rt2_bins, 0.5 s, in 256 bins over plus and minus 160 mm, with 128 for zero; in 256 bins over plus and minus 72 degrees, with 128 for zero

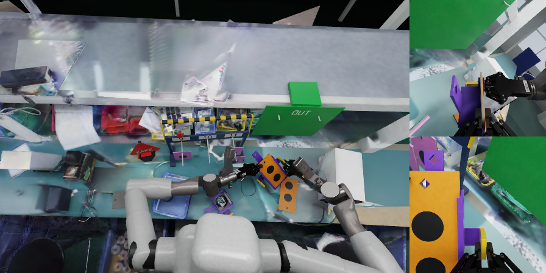R 390 -353 188, 65 46 -60, 69 -68 23, 8. L 358 -219 230, 39 -91 -13, -59 -35 73, 6. Camera 77 54 1222, 39 -1 -92, 2 -100 2

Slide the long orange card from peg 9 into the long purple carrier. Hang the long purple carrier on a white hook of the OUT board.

0 154 108 122 120 110 111 255 120 185 146 139 121 122 181
